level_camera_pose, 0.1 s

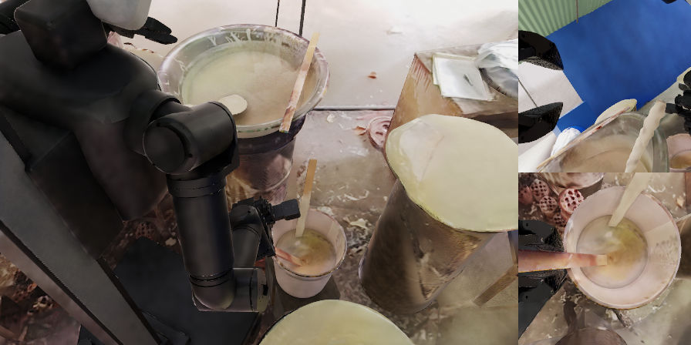R 44 1142 580, 27 96 5, 16 0 -99, 27. L -230 609 927, 95 10 -30, 9 83 55, 50. Camera 1741, 0 79 61, 100 0 0
R511785395527596505516500401027 L443652482595510470509583555050

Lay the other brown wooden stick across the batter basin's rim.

R510782395527596506516501401000
